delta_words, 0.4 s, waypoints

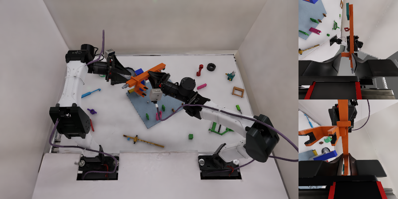R -6 622 484, -90 -7 42, 22 -92 32, 16. L -104 613 473, 94 33 11, 30 -92 23, 40. Camera 950, -1 87 50, 100 1 0

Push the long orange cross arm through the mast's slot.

R right 1 up 7 near 1 cw 1 tipleft 1 close 16 L right 10 up 21 near 13 tipnear 5 cw 1 tipright 4 open 1
